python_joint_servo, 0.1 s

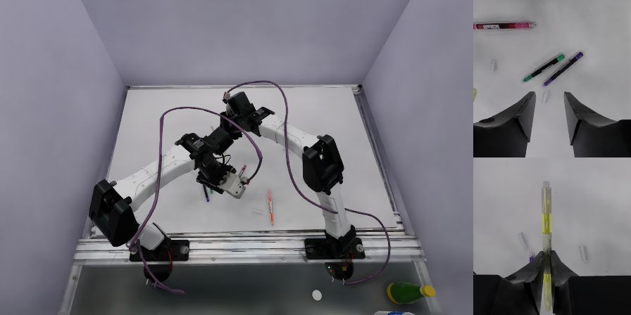R joints 39 125 108 -30 -14 31, 396 99 117, 34 60 -72, 33 -80 -50, 9. L joints -44 83 72 -68 12 78, 207 112 142, -1 -27 -96, -85 51 -13, 36. Camera -167 45 951, 49 -1 -87, -1 -100 0
right.servo_j([0.688, 2.190, 1.883, -0.521, -0.237, 0.545])
right.gripper.move(0.009)
left.servo_j([-0.762, 1.454, 1.255, -1.188, 0.201, 1.358])
left.gripper.move(0.036)

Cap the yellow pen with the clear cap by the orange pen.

right.servo_j([0.746, 2.348, 2.042, -0.481, -0.048, 0.731])
right.gripper.move(0.000)
left.servo_j([-0.764, 1.454, 1.255, -1.189, 0.200, 1.358])
